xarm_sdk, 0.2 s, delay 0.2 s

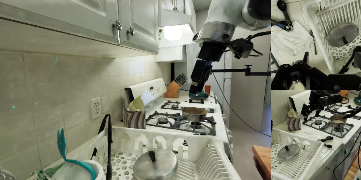R 390 33 286, 27 4 -96, 16 98 9, 87. Camera 366 525 373, 46 -87 -16, -89 -46 -4
arm.set_servo_cartesian([390.4, 32.7, 285.6, 174.7, 15.1, 169.2])
arm.set_gripper_position(837)

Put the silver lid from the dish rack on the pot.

arm.set_servo_cartesian([466.6, 108.7, 210.2, 181.5, 10.4, 166.4])
arm.set_gripper_position(614)
